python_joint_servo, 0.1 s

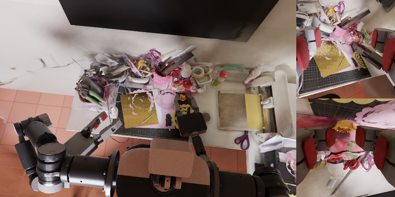R joints -122 99 -137 90 -111 -31 89, 486 -116 42, 91 26 -31, -28 96 -1, 37. L joints -123 -47 77 115 -86 109 -154, 258 252 230, 79 -56 -24, -36 -75 55, 106. Camera 6 58 1296, 33 2 -94, 11 -99 1
right.servo_j([-2.137, 1.722, -2.384, 1.571, -1.945, -0.539, 1.557])
right.gripper.move(0.037)
left.servo_j([-2.154, -0.826, 1.342, 2.010, -1.508, 1.909, -2.689])
left.gripper.move(0.106)

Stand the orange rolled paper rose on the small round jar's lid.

right.servo_j([-2.160, 1.728, -2.391, 1.614, -1.922, -0.528, 1.516])
right.gripper.move(0.036)
left.servo_j([-2.158, -0.824, 1.344, 2.008, -1.509, 1.912, -2.692])
